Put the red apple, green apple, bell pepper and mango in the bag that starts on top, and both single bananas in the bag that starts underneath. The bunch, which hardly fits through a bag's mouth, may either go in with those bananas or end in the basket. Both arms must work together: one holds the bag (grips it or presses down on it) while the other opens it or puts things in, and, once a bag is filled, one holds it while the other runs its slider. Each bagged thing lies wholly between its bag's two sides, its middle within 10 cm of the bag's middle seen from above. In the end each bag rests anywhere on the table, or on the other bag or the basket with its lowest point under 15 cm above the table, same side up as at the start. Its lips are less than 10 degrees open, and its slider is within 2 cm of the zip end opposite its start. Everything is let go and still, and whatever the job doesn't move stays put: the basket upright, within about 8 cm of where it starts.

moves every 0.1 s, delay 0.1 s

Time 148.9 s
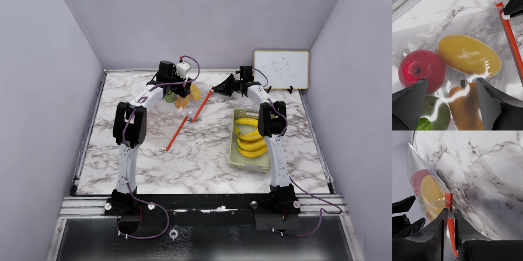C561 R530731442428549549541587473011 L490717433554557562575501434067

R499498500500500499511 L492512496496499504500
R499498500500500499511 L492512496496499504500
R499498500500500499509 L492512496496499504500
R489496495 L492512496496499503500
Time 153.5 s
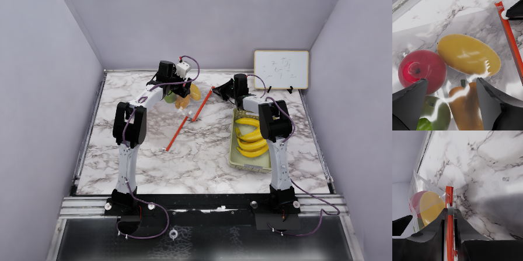C561 R530730441456546577545586474010 L490717433554557562575501434067

R505502511 L493512496496499504500
R505502511 L492512496496499503500
R505502511 L492512496496499503500
R504502509 L492512496496499503500
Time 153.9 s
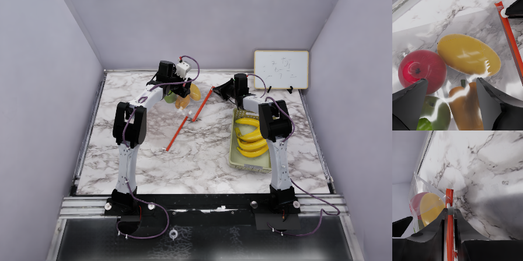C561 R531730442456545578544586475010 L490717433554557562575501434067

R502502505 L493512496496499503500
R500502502 L492512496496499503500
L492512496496499503500
L492512496496499504500
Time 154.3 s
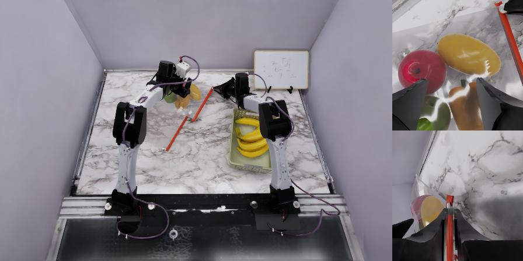C561 R532730443456544578544587476010 L490717433554557562575501434067

L492512496496499503500
L493512496496499503500
L493512496496499503500
L492512496496499503500
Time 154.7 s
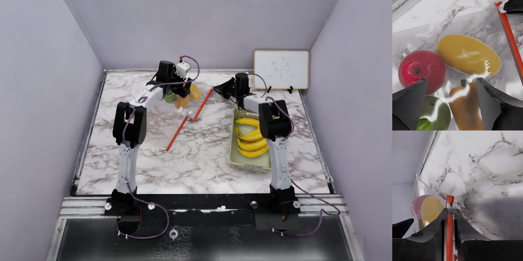C561 R532730443455543578544587477010 L490717433554557562575501434067

R499501499499501500507 L492512496496499503500
R499501499499500500507 L493512496496499503500
R499501499499501500506 L493512496496499503500
R500503498 L493512496496499503500
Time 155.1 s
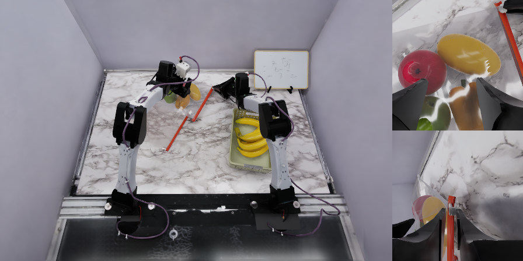C561 R532729444455542579544587478016 L490717433554557562575501434067

R500504498 L492512496496499503500
R499503498 L493512496496499503500
R501501501501506499500 L492512496496499503500
R503498504504511499500 L493512496496499503500
